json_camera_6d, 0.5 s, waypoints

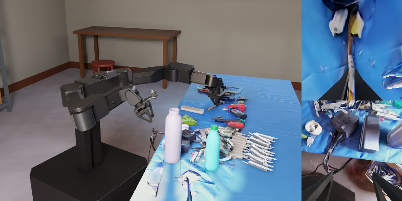R 1 88 1698, 61 77 20, -13 34 -93, 67. L 437 27 2212, 12 88 45, 74 23 -64, 10. Base. Camera 798, 0 -94 -34
{"right": {"position": [0.001, 0.088, 1.698], "rotation": [0.783, -0.539, -0.312, -0.134, 0.343, -0.930], "gripper": 0.067}, "left": {"position": [0.437, 0.027, 2.212], "rotation": [0.664, -0.411, 0.625, 0.738, 0.227, -0.635], "gripper": 0.010}, "base": [0.000, 0.000, 0.000]}

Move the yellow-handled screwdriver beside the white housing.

{"right": {"position": [0.001, 0.089, 1.698], "rotation": [0.783, -0.538, -0.312, -0.135, 0.342, -0.930], "gripper": 0.068}, "left": {"position": [0.430, -0.027, 2.191], "rotation": [0.746, -0.379, 0.547, 0.651, 0.242, -0.720], "gripper": 0.000}, "base": [0.000, 0.000, 0.000]}
